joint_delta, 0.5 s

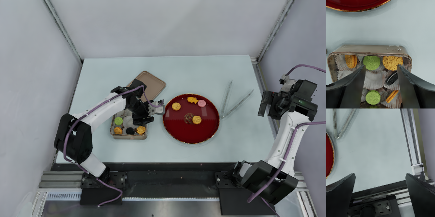R joints -33 65 69 -61 -10 -15, 225 -424 229, 55 -15 -82, -26 -97 0, 85. L joints -30 93 68 -51 21 59, 268 120 110, 3 -43 -90, -100 0 -4, 53. Camera -175 0 967, 51 3 -86, 1 -100 -3

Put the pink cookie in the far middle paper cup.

L438639607599516362499
